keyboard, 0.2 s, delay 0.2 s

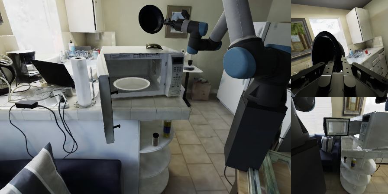R 120 -44 1159, -82 -13 56, 51 28 81, 12. Camera 1028, 1 42 91, 100 -3 0

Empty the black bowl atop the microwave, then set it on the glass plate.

> d6 f9 s43 k7 x12
